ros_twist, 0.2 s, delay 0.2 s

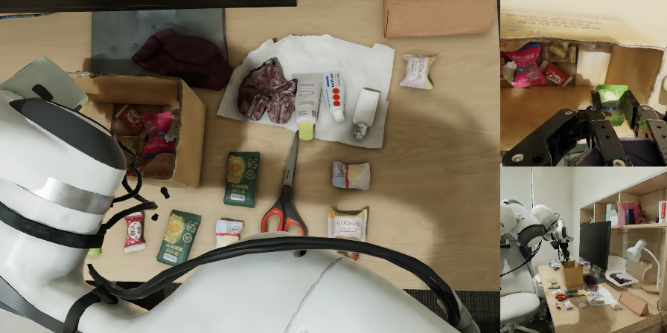R 690 474 195, 25 18 -95, 11 97 21, 28. Camera 469 132 868, 19 12 -97, -14 -98 -15

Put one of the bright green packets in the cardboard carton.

twist: {linear: {x: 0.001, y: -0.002, z: 0.002}, angular: {x: 0.00, y: 0.00, z: 0.00}}
gripper: {position: 0.028}
